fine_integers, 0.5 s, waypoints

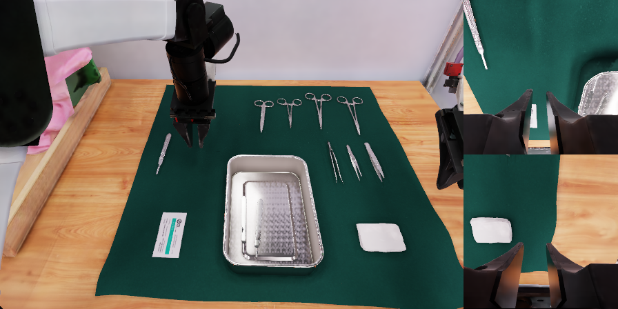R 254 -349 119, 36 1 -93, 2 -100 -1, 28. L 379 75 90, 20 0 -98, -5 -100 -1, 18. Camera -69 -10 494, 71 2 -70, 2 -100 -1
25364,-34940,11898,-30768,-207,-5687,2806,37857,7493,8954,-31218,762,-3193,1818

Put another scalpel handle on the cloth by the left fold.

25378,-34929,11914,-30765,-210,-5713,2834,26350,-2489,9252,-31127,357,-3701,1799
